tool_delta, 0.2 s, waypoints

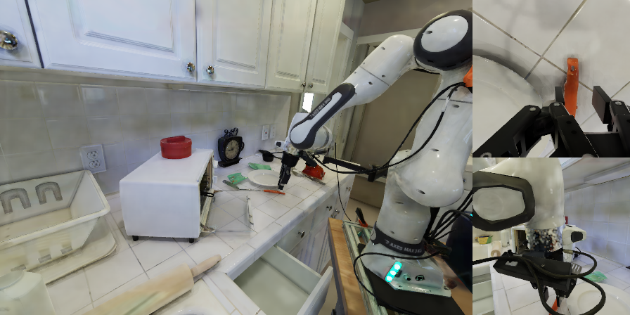R 229 400 809, -17 98 2, -15 0 -99, 36. Camera 447, 1 32 95, 100 -5 0

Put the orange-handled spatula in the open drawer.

R492500518500500500501
